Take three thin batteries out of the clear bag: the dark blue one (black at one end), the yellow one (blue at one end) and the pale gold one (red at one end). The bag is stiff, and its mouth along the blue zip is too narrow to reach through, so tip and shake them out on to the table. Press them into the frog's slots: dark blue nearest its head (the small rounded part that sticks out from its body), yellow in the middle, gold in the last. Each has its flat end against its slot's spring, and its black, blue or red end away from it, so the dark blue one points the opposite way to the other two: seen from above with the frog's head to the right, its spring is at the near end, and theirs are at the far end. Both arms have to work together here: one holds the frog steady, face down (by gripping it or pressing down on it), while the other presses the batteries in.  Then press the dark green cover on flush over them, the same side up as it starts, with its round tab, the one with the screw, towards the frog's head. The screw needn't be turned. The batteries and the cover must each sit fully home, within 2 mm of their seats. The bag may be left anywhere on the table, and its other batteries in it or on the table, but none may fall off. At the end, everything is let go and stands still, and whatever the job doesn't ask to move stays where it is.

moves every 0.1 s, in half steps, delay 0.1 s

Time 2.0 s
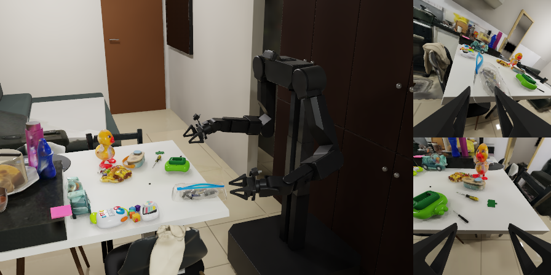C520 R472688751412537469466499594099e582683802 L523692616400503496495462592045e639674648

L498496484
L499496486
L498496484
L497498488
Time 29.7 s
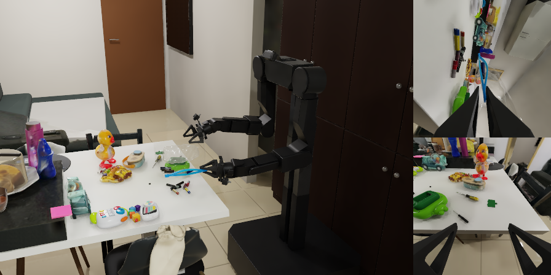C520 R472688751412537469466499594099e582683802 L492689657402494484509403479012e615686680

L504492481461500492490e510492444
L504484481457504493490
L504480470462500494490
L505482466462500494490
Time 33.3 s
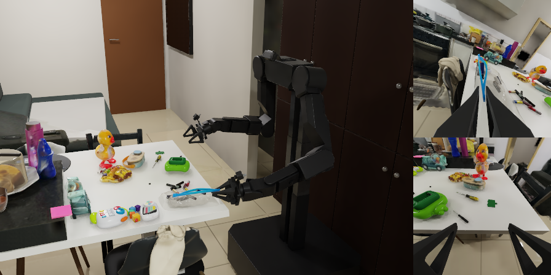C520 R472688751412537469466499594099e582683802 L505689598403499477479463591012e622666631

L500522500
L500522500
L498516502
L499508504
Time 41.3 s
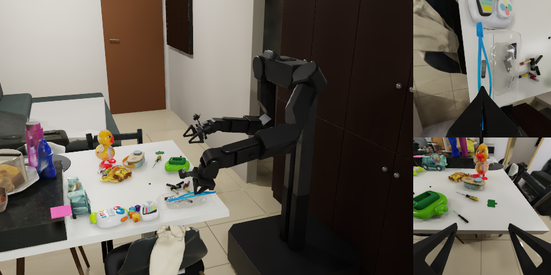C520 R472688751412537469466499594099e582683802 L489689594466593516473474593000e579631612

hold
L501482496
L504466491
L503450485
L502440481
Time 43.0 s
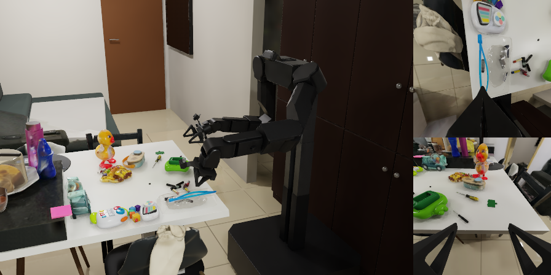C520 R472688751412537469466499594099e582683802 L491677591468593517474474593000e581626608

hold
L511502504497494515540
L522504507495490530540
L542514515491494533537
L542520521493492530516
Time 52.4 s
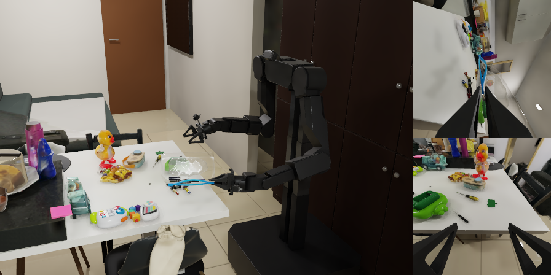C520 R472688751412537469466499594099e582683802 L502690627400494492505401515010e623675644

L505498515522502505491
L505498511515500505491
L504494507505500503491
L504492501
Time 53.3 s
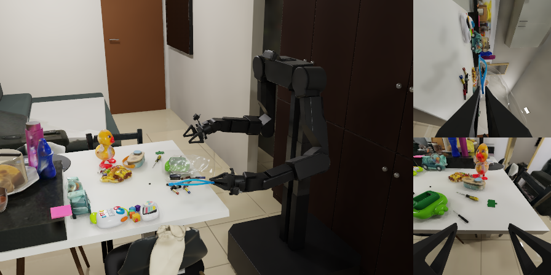C520 R472688751412537469466499594099e582683802 L502690629401493493507400503010e624676646

hold
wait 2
L504488499505498487491
L508476498512496473491
L512454506512500479491
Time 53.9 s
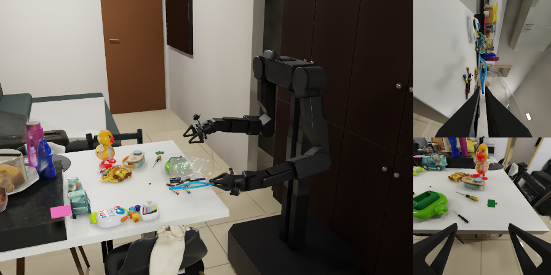C520 R472688751412537469466499594099e582683802 L503692629401503490498400496010e625676646

L507444494508500488491
L503468493509498496491e504504509
L499482496513498503491e496516530
L497496497517494504492
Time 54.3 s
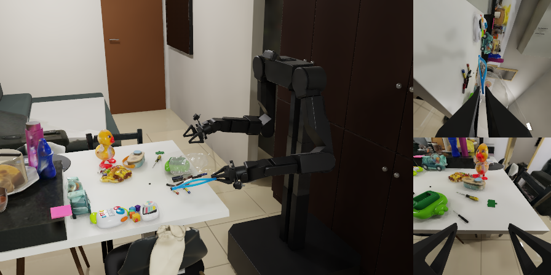C520 R472688751412537469466499594099e582683802 L505686629401512490489401488010e628675645

L494506510519496504491
L495504505517498504491
L496506501517496504491e485524553
L496510501517496504492e482528564
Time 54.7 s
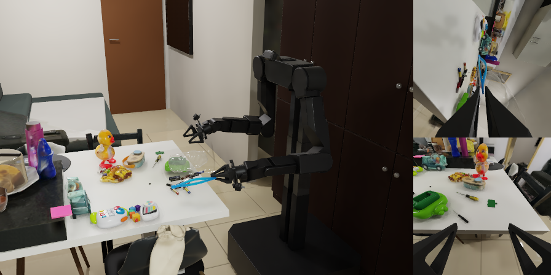C520 R472688751412537469466499594099e582683802 L504685629401510490493403475010e627677650

L495508503520494506492
L498510500519496504492
L499508496518496506491e484516549
L498510502511498502492e484514545
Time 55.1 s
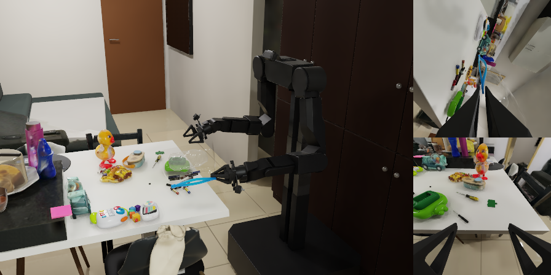C520 R472688751412537469466499594099e582683802 L504685630401506489498407463010e625681659

L497512505506496499491
L496504501
L496506499
L496506499
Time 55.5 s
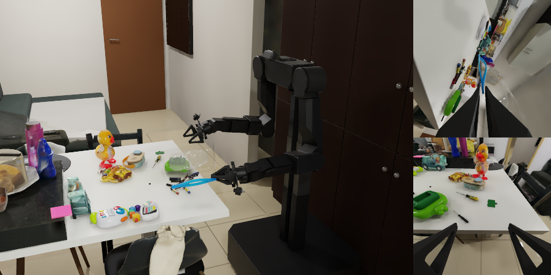C520 R472688751412537469466499594099e582683802 L504686630401506488500409458010e624683664

L496506499
hold
hold
hold
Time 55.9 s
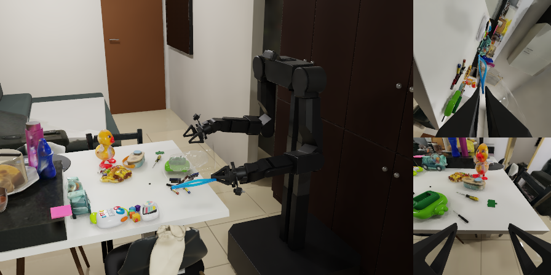C520 R472688751412537469466499594099e582683802 L504687630401506488499409459010e624683664

hold
hold
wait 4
L500504502507500505492
L501508504513500511492
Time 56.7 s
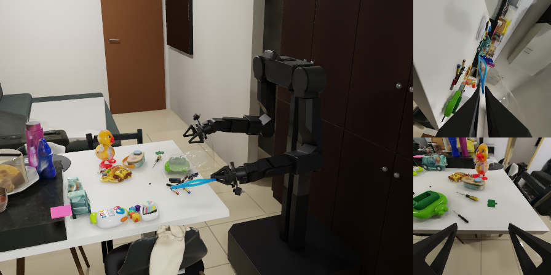C520 R472688751412537469466499594099e582683802 L504686630401506488500409459010e623683665

L501514504518498514492e481514553
L501518506522496514492e473516570
L499514506523494511492
L500510502521498510492
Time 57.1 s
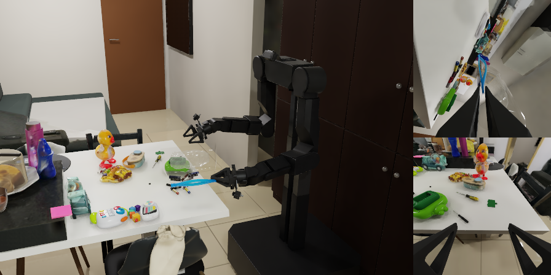C520 R472688751412537469466499594099e582683802 L504688631401498488508414450010e621684672

L503506495521502510492
L500506500522502507492e473506543
L498504502524502505492e467506553
L498498502525498509492
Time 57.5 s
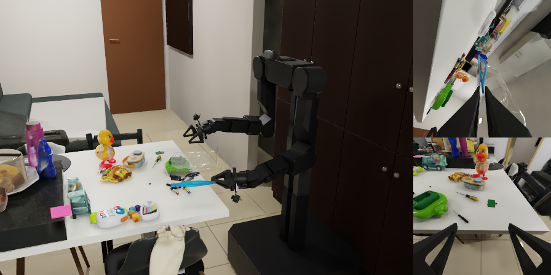C520 R472688751412537469466499594099e582683802 L504689631401495490510421439010e618685676

L500496500521502510492
L503504497522502507492
L502506500524504505492e467500536
L500502500522502505492e461500544
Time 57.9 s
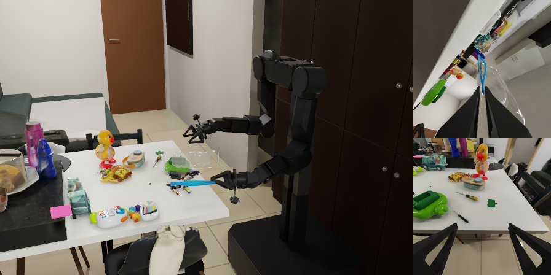C520 R472688751412537469466499594099e582683802 L504689631401492492511431429010e614686680

L495494497516496507492
L499496504507500505492
L503500503
L503500503
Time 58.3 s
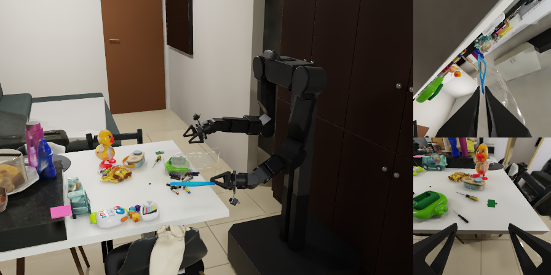C520 R472688751412537469466499594099e582683802 L504690631401491491513436424010e610686685

L503502503
L503502503
L503502503
L503502503
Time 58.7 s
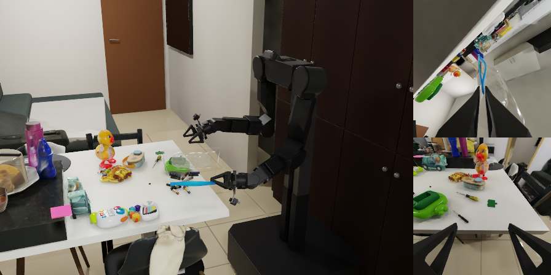C520 R472688751412537469466499594099e582683802 L504689631401490491513437424010e610686685

L501504504
hold
hold
hold
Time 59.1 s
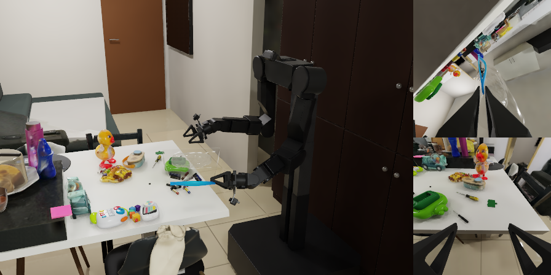C520 R472688751412537469466499594099e582683802 L504689631401490491513437423010e610686685

hold
hold
hold
hold
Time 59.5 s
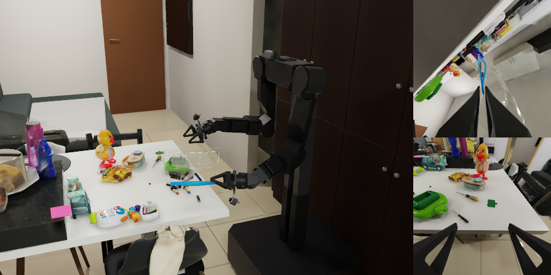C520 R472688751412537469466499594099e582683802 L504689631401490491513437423010e610686685

L505500497506506499492
L511500493514514497492
L514498482511516495492
L520494469507514494492e481498480
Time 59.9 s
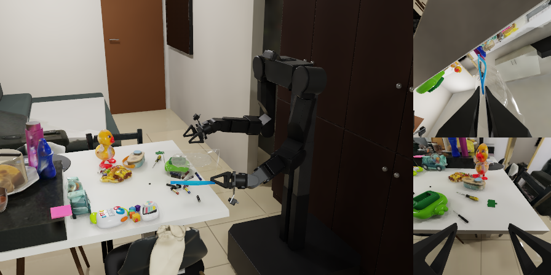C520 R472688751412537469466499594099e582683802 L504691634400491498507445417010e609686685

L521492465507512494492e472498484
L509480465512508497492
L506478482512514499492
L513486477509514496492
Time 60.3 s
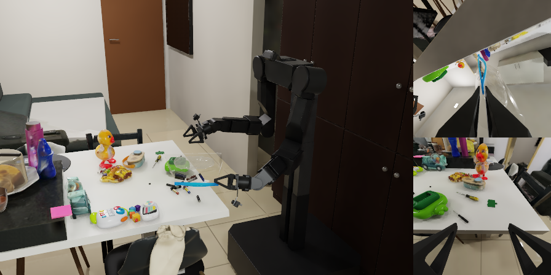C520 R472688751412537469466499594099e582683802 L508691632400495508495455411010e607685682

L511490469501508496492e477496479
L509488469501506496492e470494484
L503482477512508497492
L502490491506508499492
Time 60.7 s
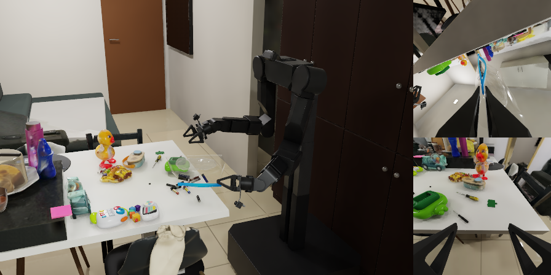C520 R472688751412537469466499594099e582683802 L510690629401497516487461409010e604685678

L506492482507504494492
L507494478512504489492e474494483
L504488472505500495492e475494487
L497486476
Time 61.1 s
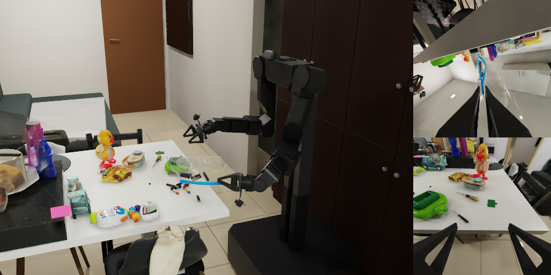C520 R472688751412537469466499594099e582683802 L511690630402500521480471406010e602684677

L500492490
L502496491
L502496491
L502496491
L501498494
L501498494
L501498494
L501498494
L501498496
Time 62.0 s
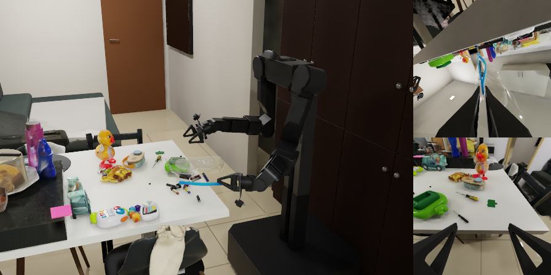C520 R472688751412537469466499594099e582683802 L511689628402500520481470406010e600684676

hold
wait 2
L488494492501500496492
L478492486500500492492
L476486483499500494492
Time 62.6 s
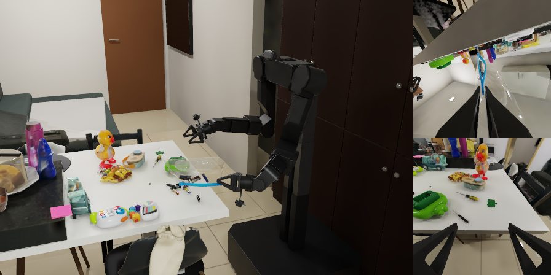C520 R472688751412537469466499594099e582683802 L510688627402502520480471407010e599684675

L484492485505500493492
L493506489512502489492
L496506491509500494492
L495502489509500494492
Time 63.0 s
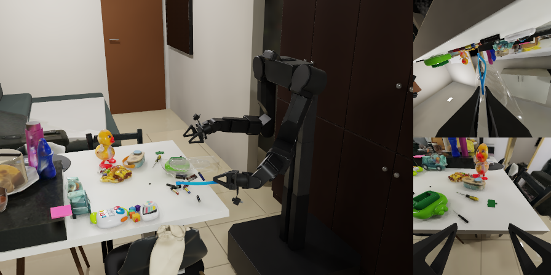C520 R472688751412537469466499594099e582683802 L506686625403506522478475406010e594682672

L496506491514502491492
L493502487517500492492
L493500487517500492492
L496504491519502494492
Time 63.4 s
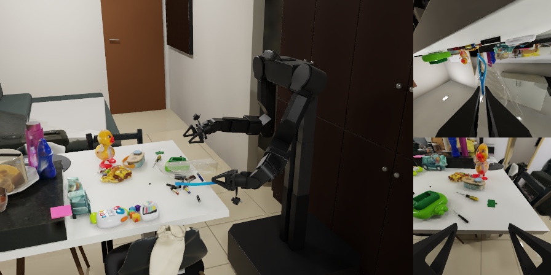C520 R472688751412537469466499594099e582683802 L505686624403509523475485404010e589680670

L498508490521502493492
L500510490511500495492
L505508495
L502512502
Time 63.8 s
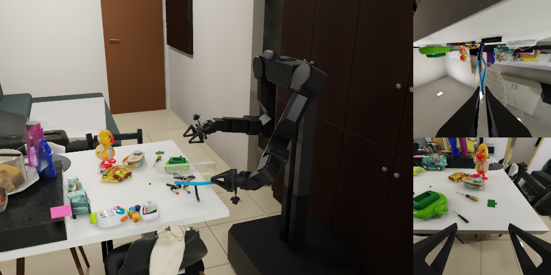C520 R472688751412537469466499594099e582683802 L504685622404508525474495403010e586679667

L503510503
L503510505
L503510503e495500507
L503508503
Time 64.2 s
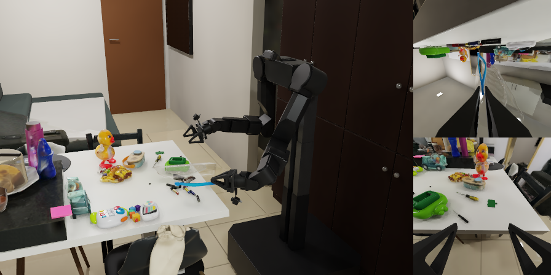C520 R472688751412537469466499594099e582683802 L505686622404509525474495404009e586679667

L497496505
L497496505
hold
hold
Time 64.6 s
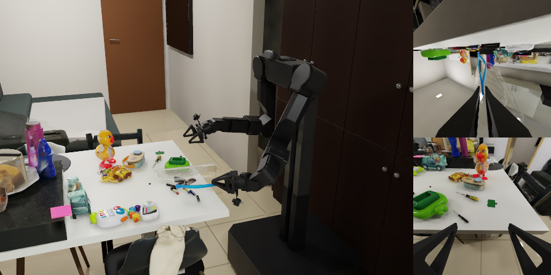C520 R472688751412537469466499594099e582683802 L505687621404510525474495403009e586679667

hold
hold
hold
hold
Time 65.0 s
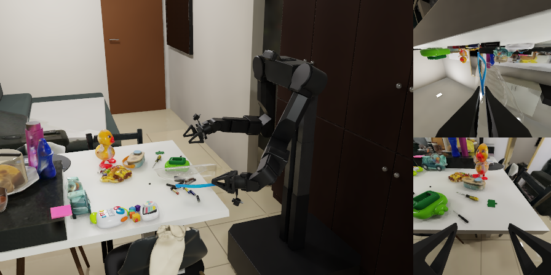C520 R472688751412537469466499594099e582683802 L505687621404510525474495403009e586679667

hold
hold
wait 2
R497502488503484497460 L501496506487502507492
R494504475505468495460 L507490511473504514492
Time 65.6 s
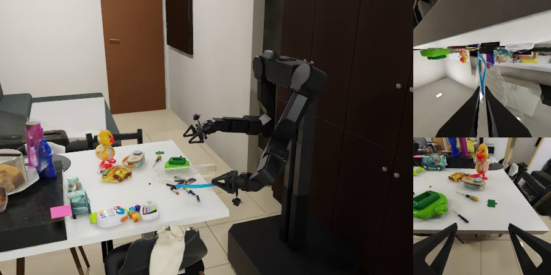C520 R473688750413537467464500593092e581683803 L505686621403508524475494403009e587679667

R483500481510464498465 L516494517462508513492
R478500483510466498485 L527504510461508509492
R484504475509464494500 L522492499459506511492
R484506477509464494500 L515480495460502513492e538504487
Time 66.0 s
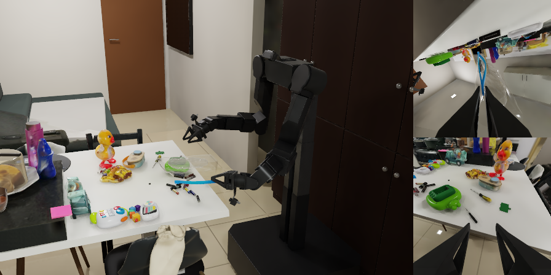C520 R472689744426541447441498581049e572680811 L505685625404503527473470408009e596681667

R483504479509464496500 L511480502460502513492e528504498
R481508482511464495500 L507478505460500513492
R483510479511466495500 L505482511462502513492
R481508482509466494500 L506494509461502511492
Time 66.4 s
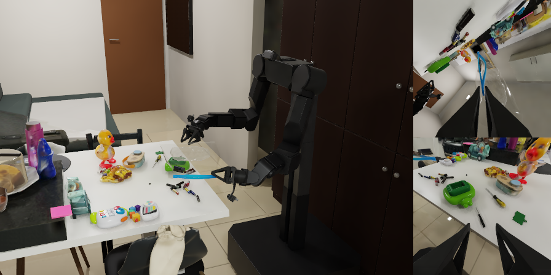C520 R471689738444547431421496562049e558675817 L505678625404498526480443420009e601682666

R483508479508464492500 L500494508463500510492
R478510484511466493500 L497490505461496509492
R480510484509466496500 L497490503461494507492
R482514484511466493500 L494494510461494509492
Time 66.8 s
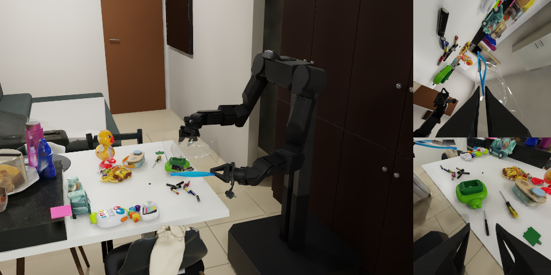C520 R470689732464551422409497541049e545669819 L503677625403496525487425435009e604683666

R482516486510468491500 L488498511461494509492
R480514486509468494500 L485502514465496508492
R481524478507480494500 L477504517466494506492
R477536470505492497500 L473510516466492502492
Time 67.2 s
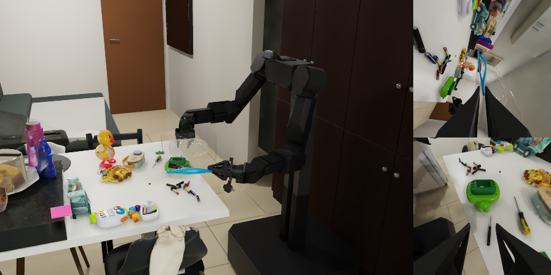C520 R468691726489557418401499513049e530662815 L500673625402495519497407463009e605683667

R488550458 L469512517467492501492
R500556438 L467514516467492501492
R504534456 L464514514467492501492
R500512482 L464514514467490501492
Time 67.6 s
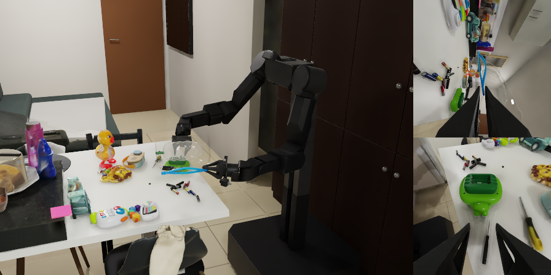C520 R466700719491558419401499510049e525661808 L495674626401498512501401489009e603683668

R493498497 L458508512468492503492
R492496500 L456504512466492502492
R494496499 L452508507465492498492
R494496499 L452510507467494497492
